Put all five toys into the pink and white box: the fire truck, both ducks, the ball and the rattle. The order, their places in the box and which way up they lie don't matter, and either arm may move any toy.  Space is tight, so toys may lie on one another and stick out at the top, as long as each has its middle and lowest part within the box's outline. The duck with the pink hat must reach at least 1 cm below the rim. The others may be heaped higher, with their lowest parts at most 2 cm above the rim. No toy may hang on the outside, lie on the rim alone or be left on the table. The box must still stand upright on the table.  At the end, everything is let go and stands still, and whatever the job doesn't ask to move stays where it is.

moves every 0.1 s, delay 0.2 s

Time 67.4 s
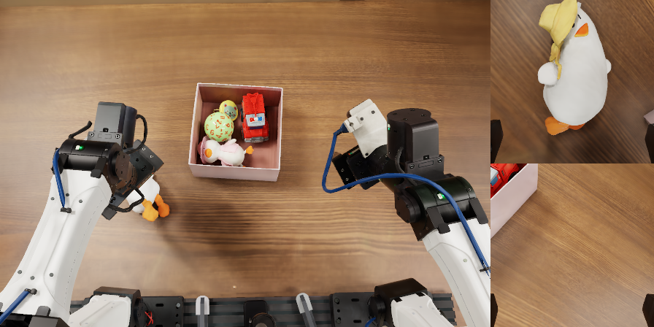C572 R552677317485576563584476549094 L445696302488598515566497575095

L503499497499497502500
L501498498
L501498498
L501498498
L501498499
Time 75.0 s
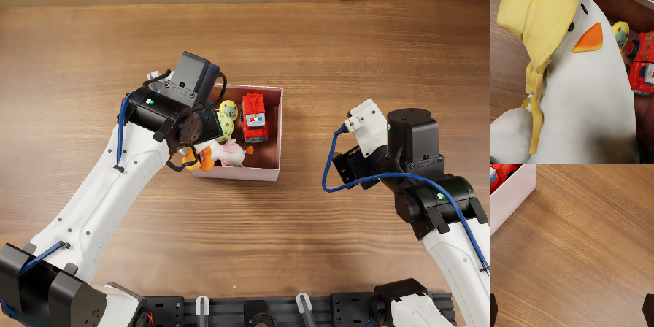C572 R553677317485576563584476549094 L478681325501594535595488528063

L531507517501513500500
L538510521501516500500
L532524516501517500500
L524536512501516500500
L514538504499513501500
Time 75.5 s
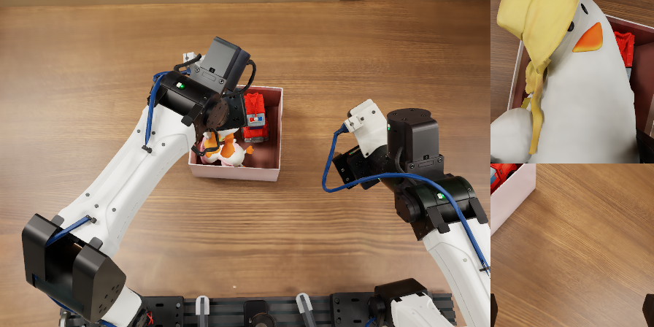C572 R553677317485576563584476549094 L491680332508592538599487510063

L505550494494509503500
L502554492493506503500
L500551491493504503500
L499546491493503502500
L499535491494502502528
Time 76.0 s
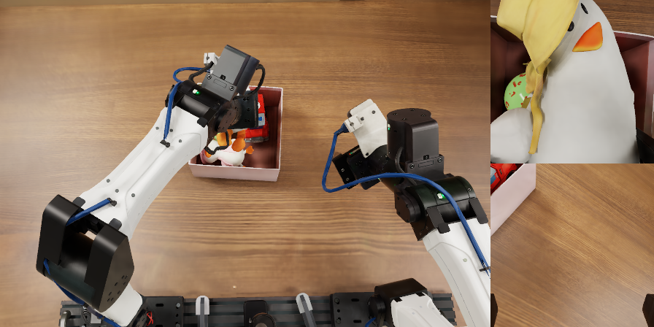C572 R553677317485576563584476549094 L496689337514590542599486498063

L498527491494501502528
L498522491495501501515
L498522491495501501500
L498522490494501502500
L498521491494501502500
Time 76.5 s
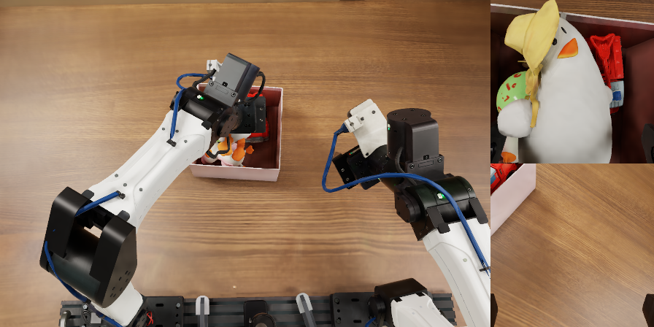C572 R553677317485576563584476549094 L497694337514590542599486497090

L498505492496501501500
L497488493
L492466494505499500500
L491445500513498499500
L487435501518497498506
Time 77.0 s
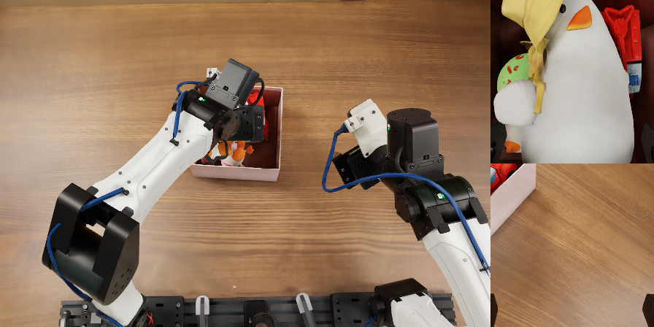C572 R553677317485576563584476549094 L495698333511593535599489497090

L482439499517496499506
L485462500511497501500
L488482499505498502500
L491494500502498502500
L492495500
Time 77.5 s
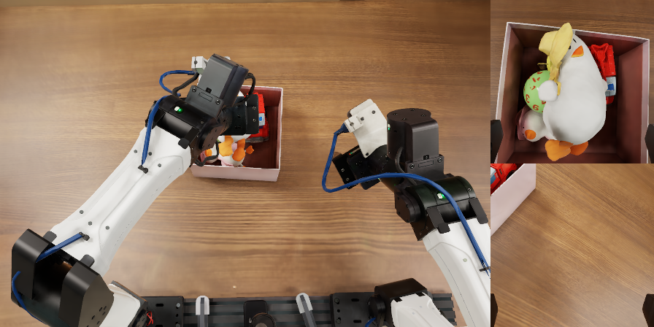C572 R553677317485576563584476549094 L492680333513585550599486497094

L493495500
L493495500
L493495500
L495495499
L497497499
